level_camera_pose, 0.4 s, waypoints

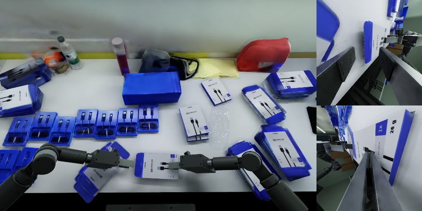R 59 763 113, -84 54 4, 54 84 -3, 0. L -123 754 117, 83 55 -5, 55 -83 -3, 41. Camera 800, 0 89 47, 100 0 0
R515691278416554504554584497000 L469689279583555495555417497041

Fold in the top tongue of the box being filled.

L473691280581558496558419498040
